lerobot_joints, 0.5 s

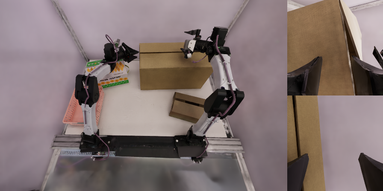R joints -9 102 106 -27 -59 -88, 505 -256 382, 60 78 -20, 40 -8 91, 86. L joints -14 127 101 20 39 -69, 565 44 246, 63 -76 -12, -16 -28 95, 50. Camera -128 -5 838, 50 -1 -87, -2 -100 -1
{"right_j1.pos": -9.1, "right_j2.pos": 102.0, "right_j3.pos": 105.9, "right_j4.pos": -26.9, "right_j5.pos": -58.9, "right_j6.pos": -88.0, "right_grip.pos": 99, "left_j1.pos": -13.7, "left_j2.pos": 126.8, "left_j3.pos": 101.1, "left_j4.pos": 19.5, "left_j5.pos": 39.0, "left_j6.pos": -69.0, "left_grip.pos": 58}

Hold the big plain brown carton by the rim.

{"right_j1.pos": -9.1, "right_j2.pos": 102.0, "right_j3.pos": 105.9, "right_j4.pos": -26.9, "right_j5.pos": -58.9, "right_j6.pos": -88.0, "right_grip.pos": 100, "left_j1.pos": -13.9, "left_j2.pos": 126.8, "left_j3.pos": 100.7, "left_j4.pos": 19.7, "left_j5.pos": 39.0, "left_j6.pos": -69.0, "left_grip.pos": 58}
